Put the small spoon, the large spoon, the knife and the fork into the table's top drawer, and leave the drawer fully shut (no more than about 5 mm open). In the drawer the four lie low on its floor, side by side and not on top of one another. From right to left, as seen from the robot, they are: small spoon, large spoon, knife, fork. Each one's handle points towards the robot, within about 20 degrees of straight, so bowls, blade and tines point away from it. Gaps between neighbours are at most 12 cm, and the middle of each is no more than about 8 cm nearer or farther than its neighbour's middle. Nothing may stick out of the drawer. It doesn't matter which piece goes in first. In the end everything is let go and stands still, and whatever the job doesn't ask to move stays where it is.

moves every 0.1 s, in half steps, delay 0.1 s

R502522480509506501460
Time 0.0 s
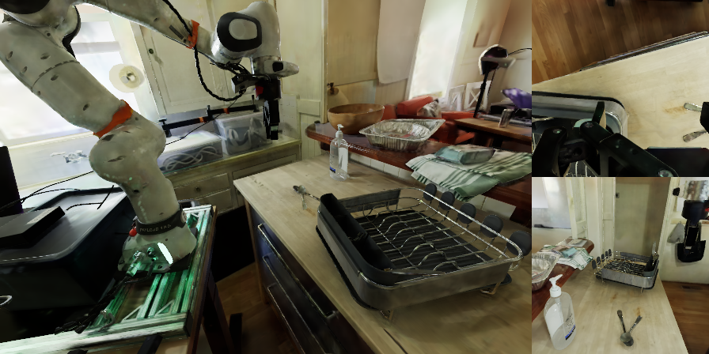C526 R499550411497597477484522596088e391456383

R505546464518510501460
R508566447527514502460
R506554457524510503460
R506556455527512502464
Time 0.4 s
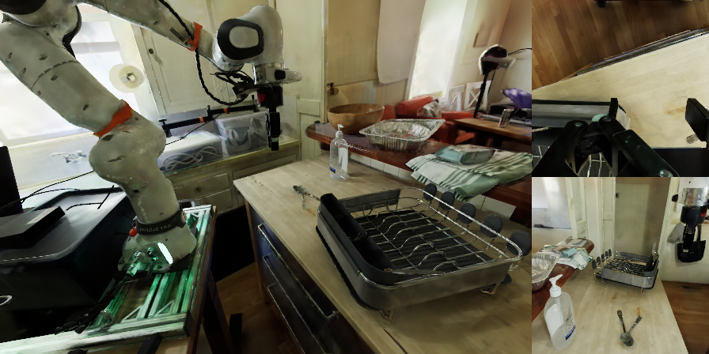C526 R499557404495599485490514598057e392456382

R507558456528512500473
R511564451532514500482
R510570443535516500492
R511574442535516500500
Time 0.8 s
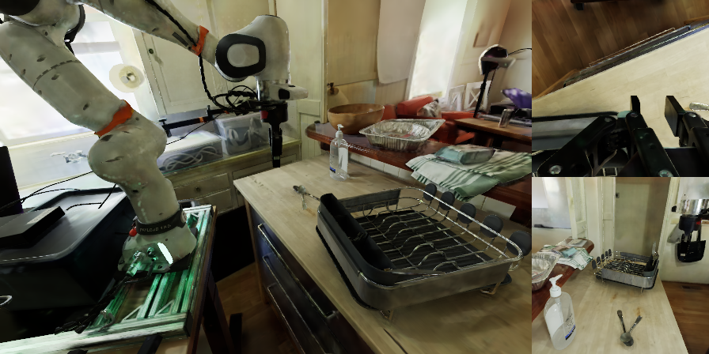C526 R500566397493600500497500600030e394455380

R512570444535516500500
R512572444534516501500
R512572444535518500500
R514568448532516500500
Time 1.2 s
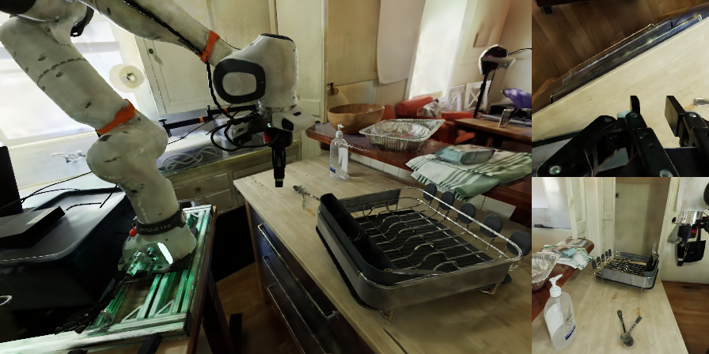C526 R501576389493598518506483598030e401454377

R515570444532516500500
R516572442532518500500
R517568443531516499500
R519570439531516499500
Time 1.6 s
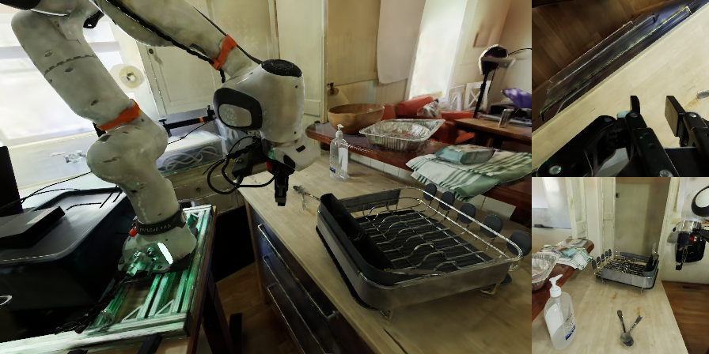C526 R501586381494594535515466593030e411453375

R523570437532518500500
R527566439530516501500
R527570435528516503500
R526572436533514503500
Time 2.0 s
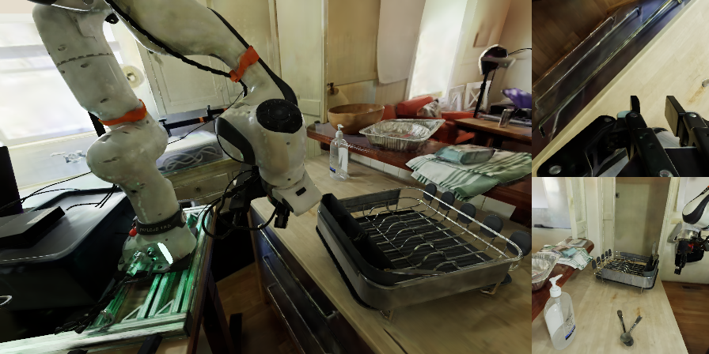C526 R502596373499587549524453585030e426454373

R524566440531514502500
R525570434533514503500
R526572432533514503500
R526568436531514502500
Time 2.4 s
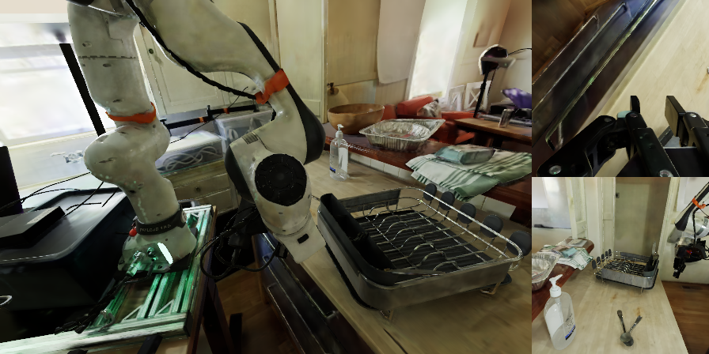C526 R503605366502578562532441574030e445460370

R528572433534514501500
R528576433535516500500
R527574435535516500500
R527578435535516500500
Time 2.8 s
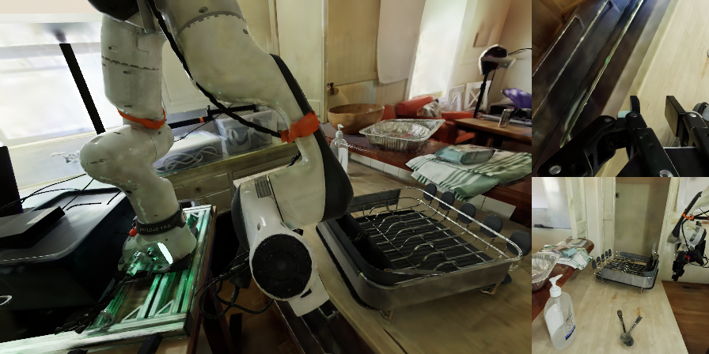C526 R505615357507568573538431561030e461471363

R527578435535516500500
R529576436533514499500
R530578437533514499500
R532580438534516497500
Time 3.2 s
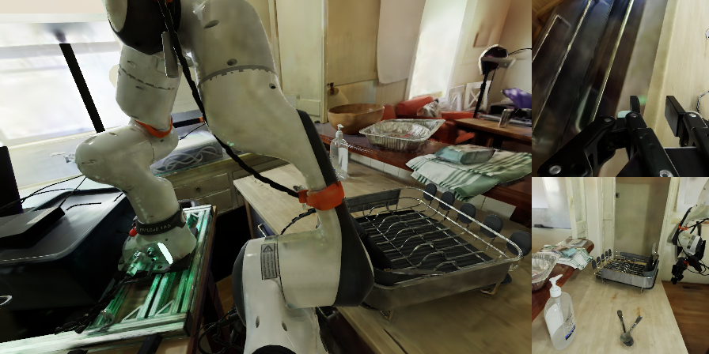C526 R506626348512556582544423546030e472487351

R532582438536516498500
R537588450534512494500
R541594462532508493500
R545592475527506493500
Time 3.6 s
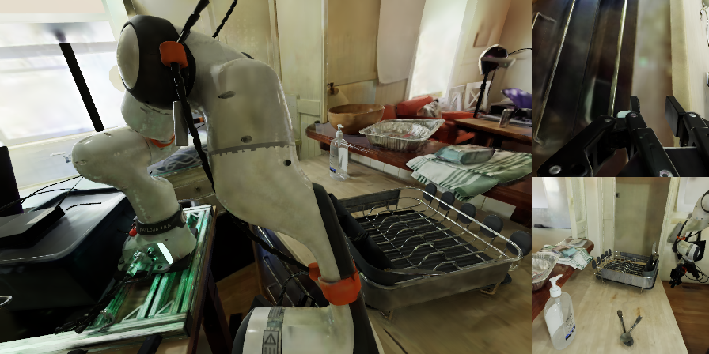C526 R509638341518543588547417531030e477504339

R540570484522504494500
R538558494516500493500
R538544499513500494500
R538534502511500493500
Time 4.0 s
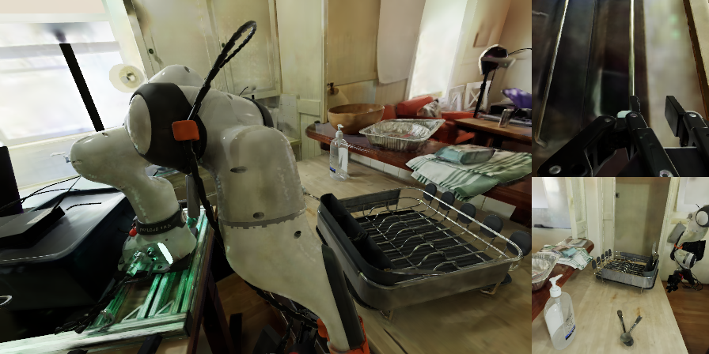C526 R512649341519536591545414525030e478519332

R534528501510500494500
R528524500508500495500
R524518498508502495500
R523514497508502495500
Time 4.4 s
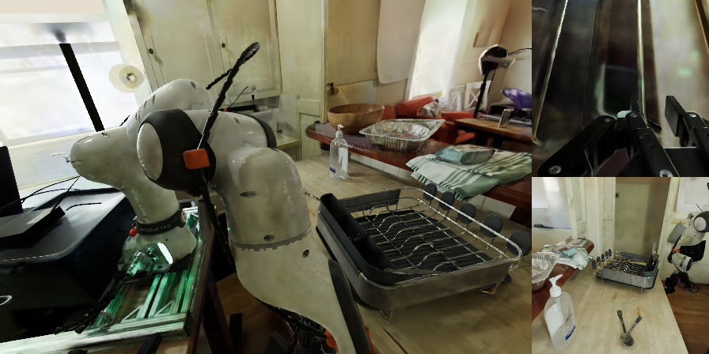C526 R515654343518534592542413524030e478526331

R521510496509504496500
R520510498509504496500
R518510497508504498500
R516506496506504497500
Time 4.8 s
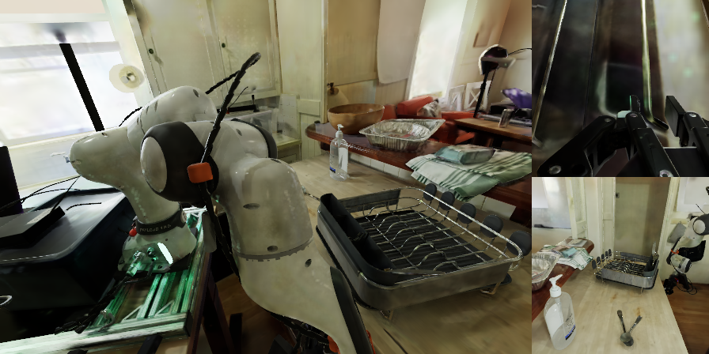C526 R516656343518533593541412523030e478529331

R515502495505504499500
R514496492505504499500
R514494492505504499500
R513492494505504499500
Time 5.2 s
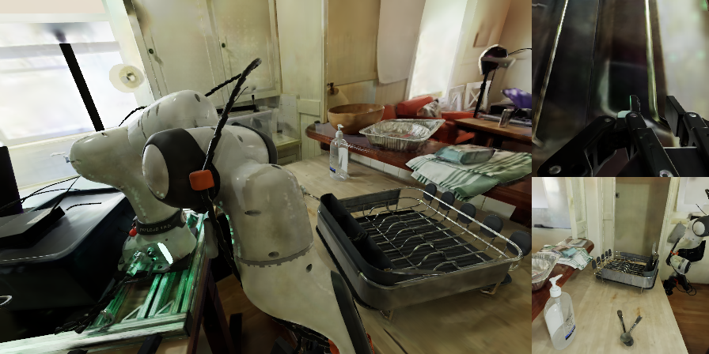C526 R516658344518533593541412523030e478531331

R511492493505504499500
R509494493504504500500
R506498494
R504498498
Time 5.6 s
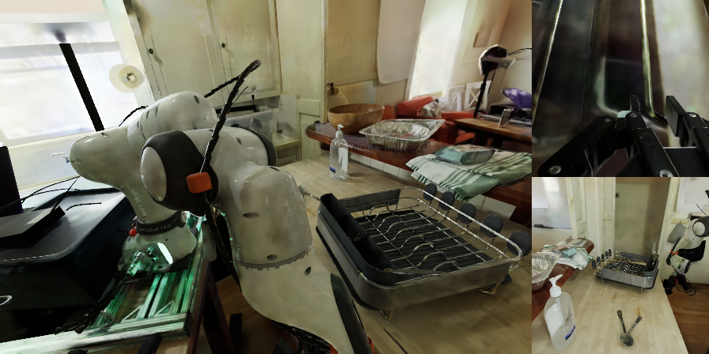C526 R518657343520531593540411521030e478531330

hold
hold
hold
hold
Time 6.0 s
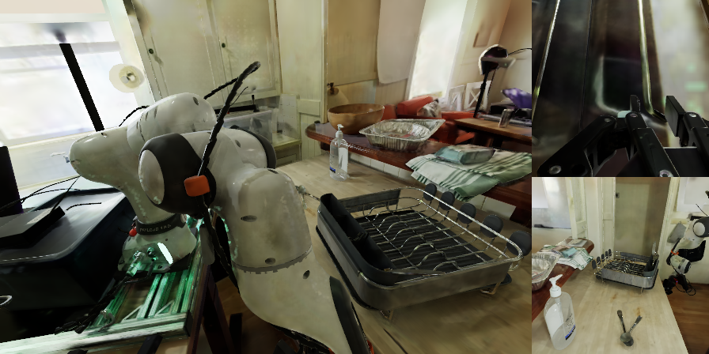C526 R518656343520530593541411520030e477532330

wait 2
R503506523
R508512542
R511516553
R507520555
R502520548
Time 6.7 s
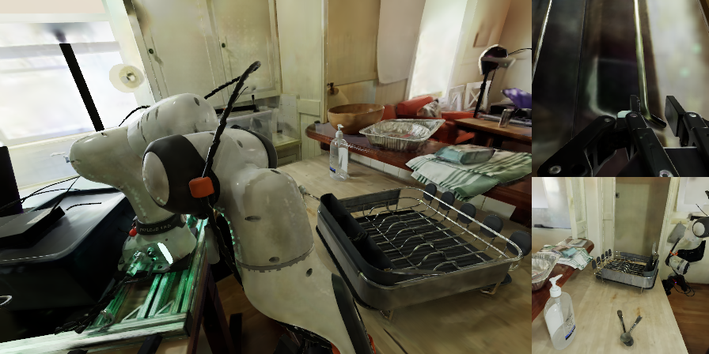C526 R520657348520528594540410518030e478532331

R501518538
R497514524493500500500
R496512519494500499500
R497512517494500499500
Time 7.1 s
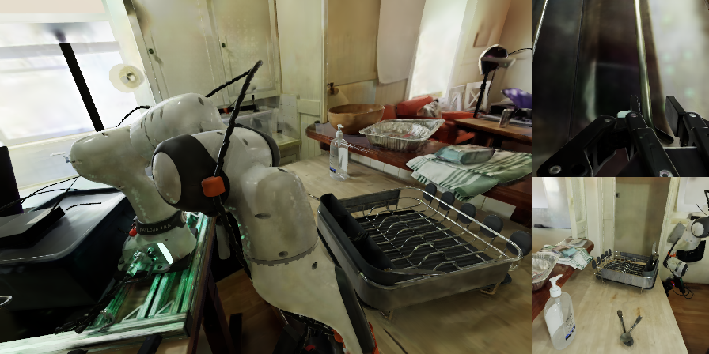C526 R521658353519528594541410518030e480532333

R496514519494502499500
R497516521494502499500
R496516523493500500500
R493514519493500500500
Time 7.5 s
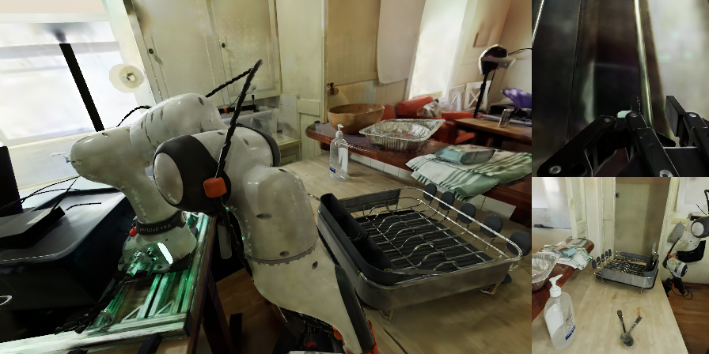C526 R522659355520527594541410517030e480533333

R494512515492500498500
R492510509492500498500
R492508505492500498500
R492508505492500498500
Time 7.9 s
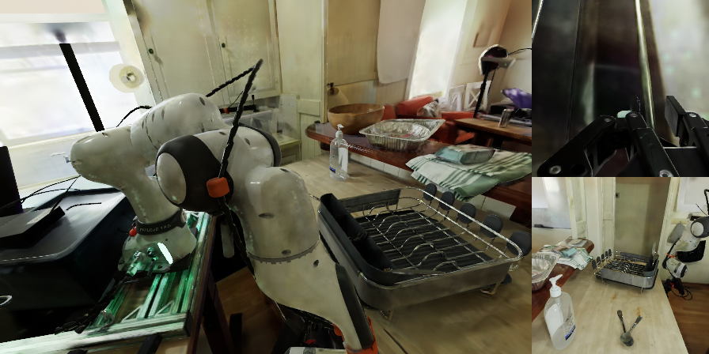C526 R522659356520527594541411517030e480533334

R492508505492500498500
R492504505494498499500
R495498504
R499494502
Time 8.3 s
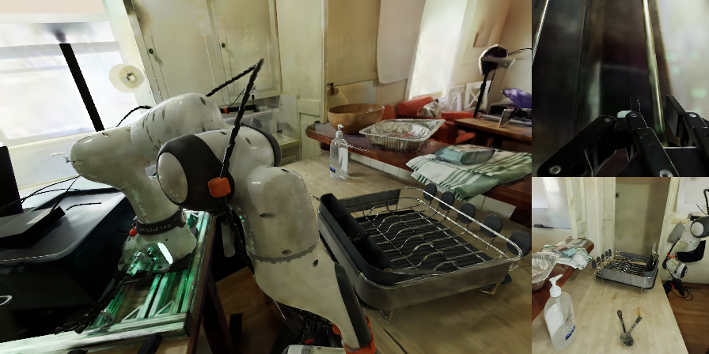C526 R521661356520530593541411520030e481532334

R500492500
R499494497
R497498498
hold
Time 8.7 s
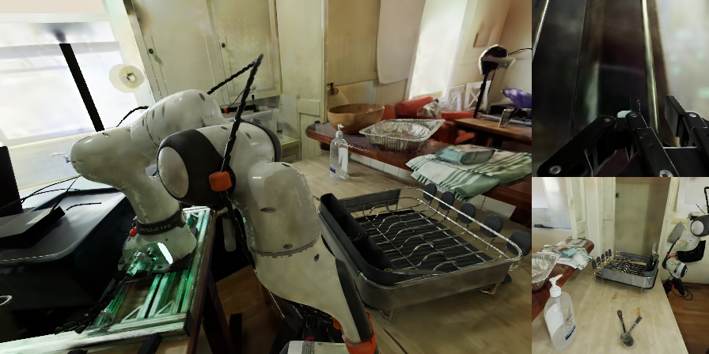C526 R522660357520531593541411521030e481531335

R496502500
R497502498
hold
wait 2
R500502500501500498470
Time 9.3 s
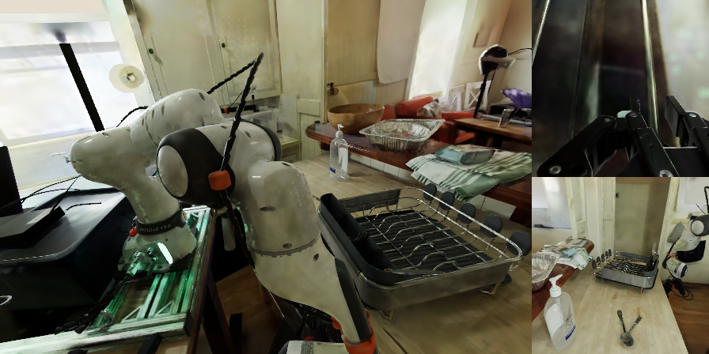C526 R521660356520531593541411521030e481531335

R500502500501500498470
R500502500501500498473
R500502500502500501482
R500500500502500501490
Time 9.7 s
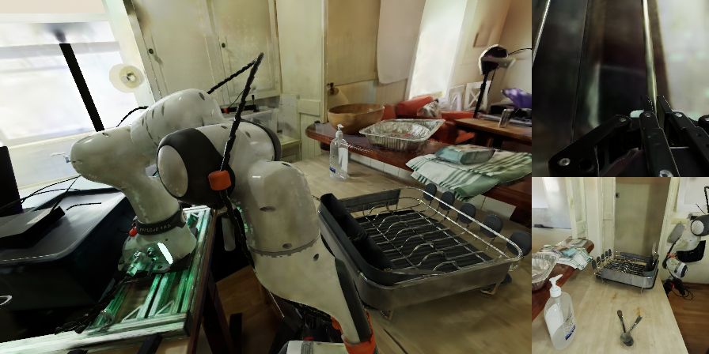C526 R521660356520531593541411521011e481530334

R500500500502500501489
R500500500502500501489
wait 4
R483502490500500504490
R466502482498500508490
R439502469495500513490
R412502456492500518490
R403502452490500522490
R391502445488500525490
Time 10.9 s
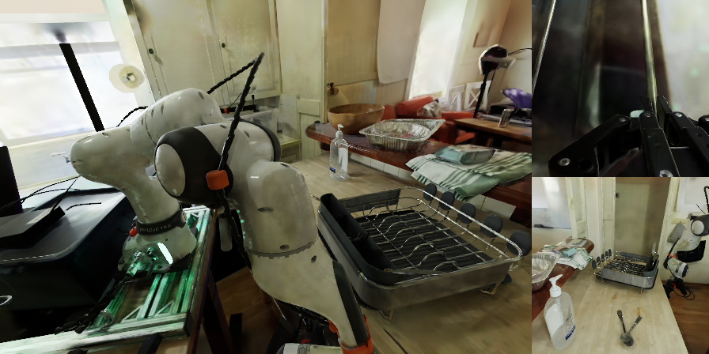C526 R516660354519532593544413521011e480529334

R387504443487500527490
R399504450486500524490
R401504451485500526490
R404504450483500525490
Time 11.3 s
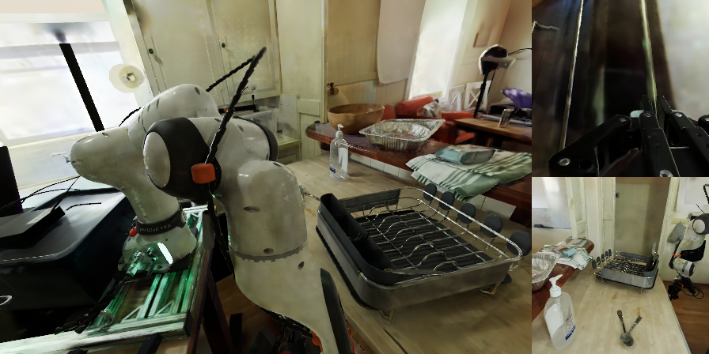C526 R502660347516536592551417524011e479527332

R414504457483500525490
R414504457483500525490
R419504460482500522490
R425504463483500520490
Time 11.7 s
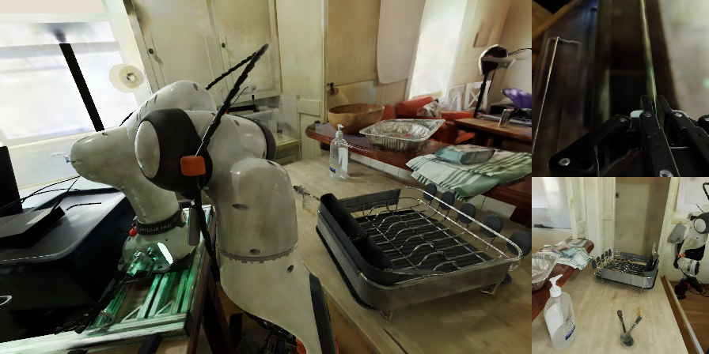C526 R492660342512541590558423527010e478525331

R431504467484500519490
R450504475486500515490
R457504479487500513490
R463504480489500510490
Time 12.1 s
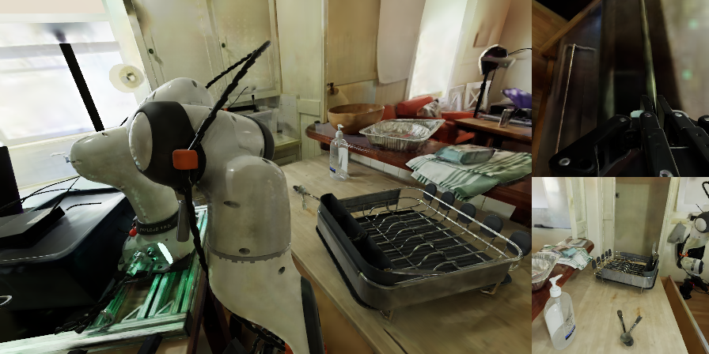C526 R485661338510544589562427529010e477523330

R464504481489500510490
R468504483492498509490
R466504482492498509490
R464504481490500508490
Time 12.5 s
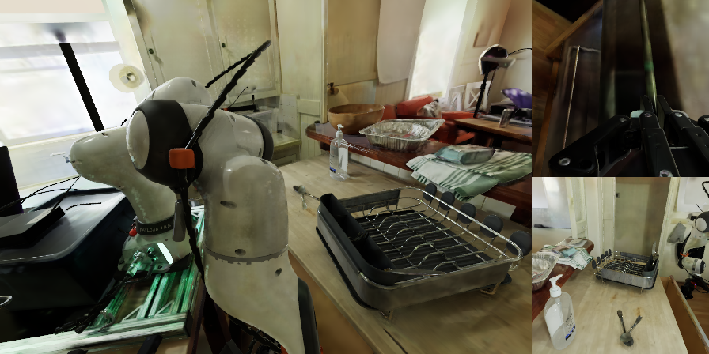C526 R483661337509545589563428530010e477523330

R463504480490500508490
R461504479490500508490
R466504482490498508490
R470504485491498507490
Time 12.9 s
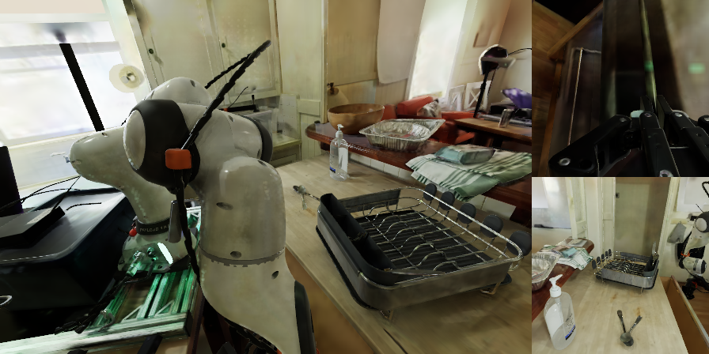C526 R480661336509545589563429530010e476523329

R475504488491498507490
R475504488491498507490
R475504488491498507490
R475504488491498507490
R475504488491498507490
R475504488491498507490
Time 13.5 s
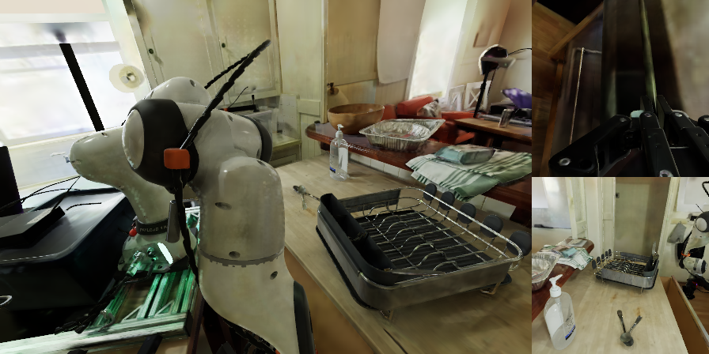C526 R480661336509545589564429530010e476523329

R475504488491498507490
R475504488491498507490
R475504488492498505490
R475504488492498505490
R475504488492498505490
R475504488492498505490
R486488473491498507528
R499474458490500508528
R503436432481504512527
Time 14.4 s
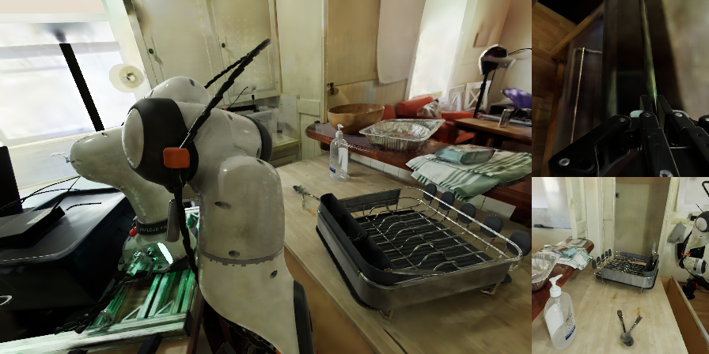C526 R479660335508547588565431531020e476520330

R516400417474510513518
R539364437465514512509
R555342465456518511500
R567330497451518513500
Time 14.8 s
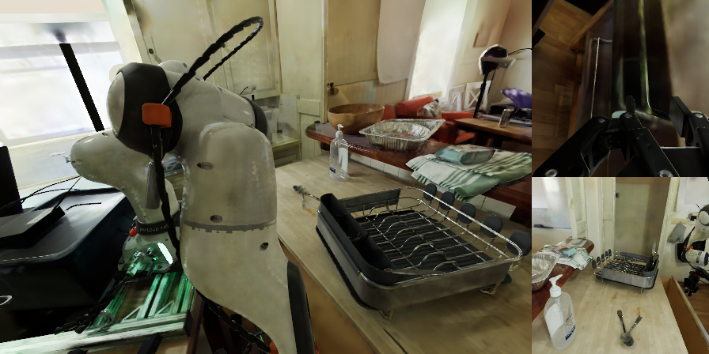C526 R481648320509560580571440537038e474508334

R551368523464514509500
R550368534465514508500
R546374529463518508500
R549364519455520509500
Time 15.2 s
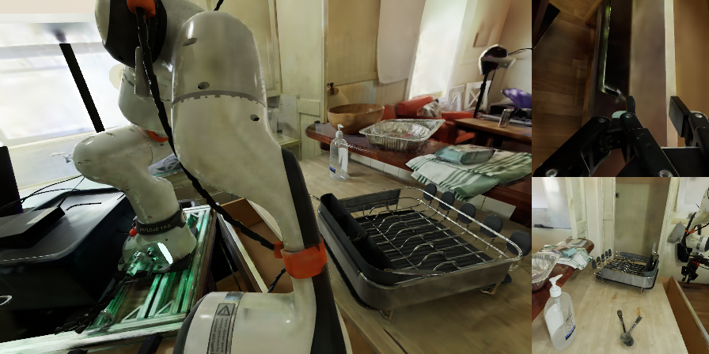C526 R489630319509576565577453544038e469484349

R562356520452522507500
R574352527450522506500
R582360534452522502500
R584372538453522500500
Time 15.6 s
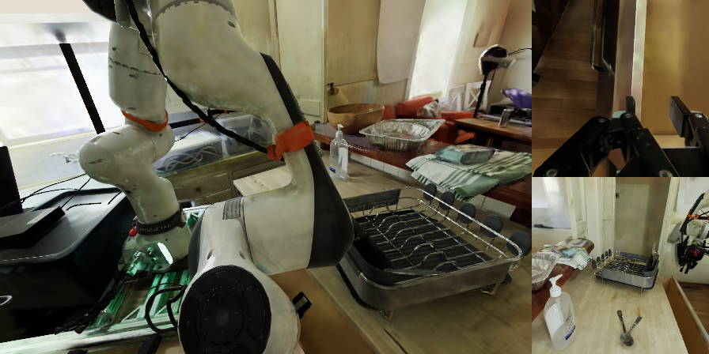C526 R499612317507591541583472548038e456467363

R586386539454520499500
R587398537454520499500
R591410535454520496500
R594418534454520496500
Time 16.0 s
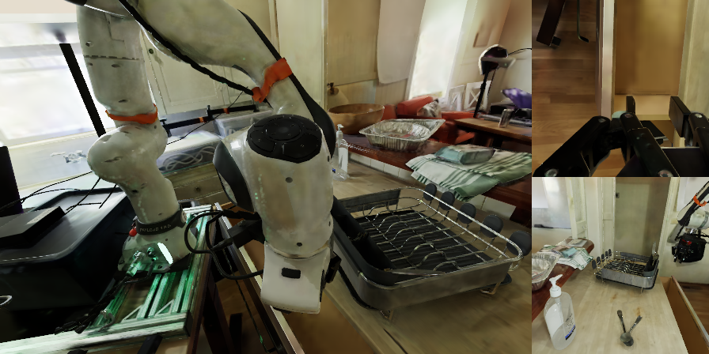C526 R513597319506599514588488546038e440458370

R594432534456518495500
R592442533459518495500
R574458527470514496500
R576460521469514498500
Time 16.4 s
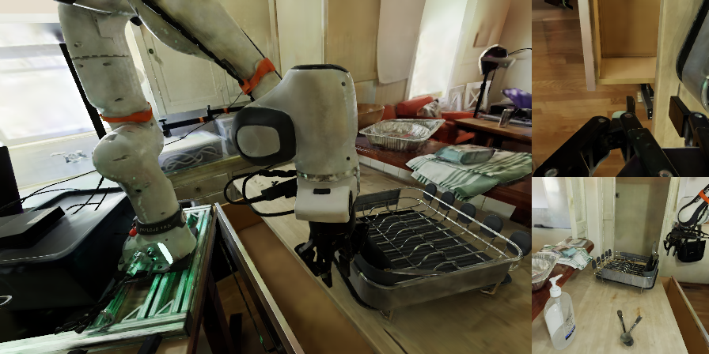C526 R525589323507599490591498541038e435456372

R582458514466514499500
R576462510469512501500
R579466512467512504500
R577468511466512506500
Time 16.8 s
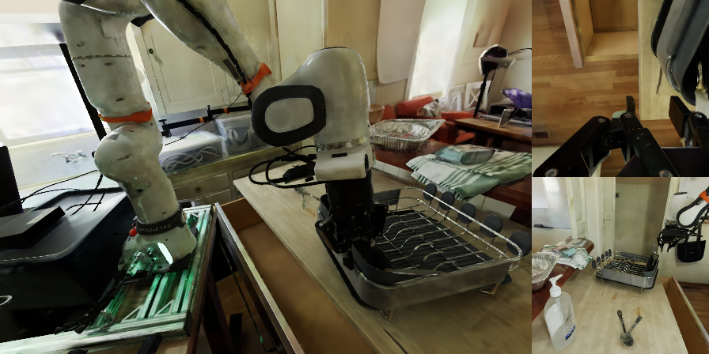C526 R535583325508596474593502536038e437456374

R576470510466512506500
R556478507475510506500
R548482505478508506500
R543482502481508505500
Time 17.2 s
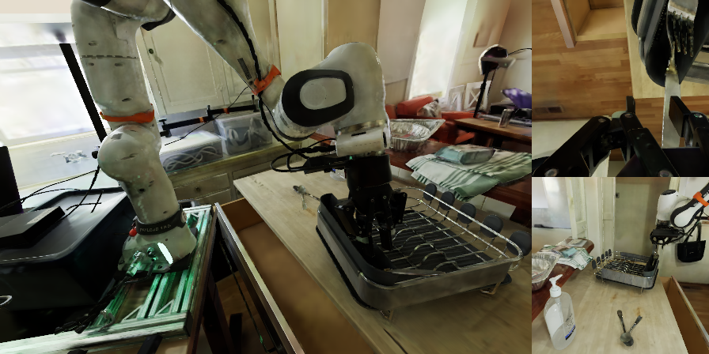C526 R544579326505592461595508531038e442458377

R540482503481508505500
R538482506484506504500
R533484508484506504500
R530486508486506504500
